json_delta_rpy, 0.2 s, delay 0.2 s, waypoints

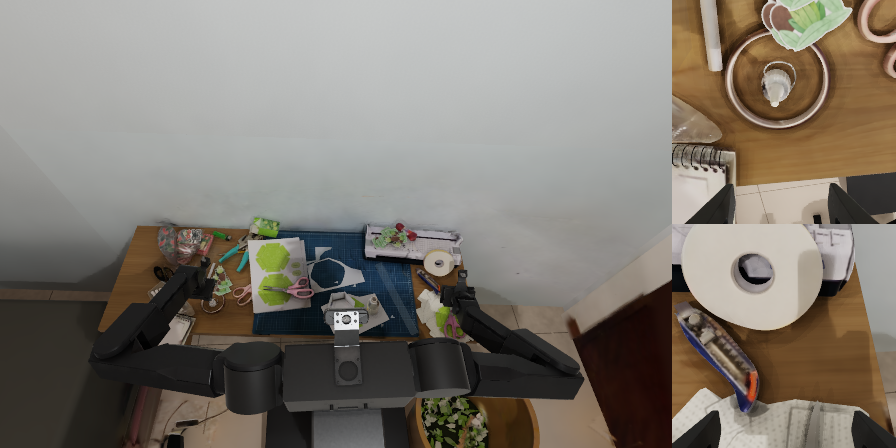R 378 -425 99, 73 -8 -67, -10 -99 1, 66. L 363 463 116, 1 0 -100, -17 -99 0, 46. Camera -197 48 1354, 57 -4 -82, -4 -100 2

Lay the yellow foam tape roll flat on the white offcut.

{"right": {"position": {"x": 51.4, "y": -10.2, "z": -2.2}, "rotation": {"roll": -0.2, "pitch": -13.4, "yaw": -3.3}, "grip": 0.67}, "left": {"rotation": {"roll": -0.2, "pitch": 0.0, "yaw": 0.3}}}
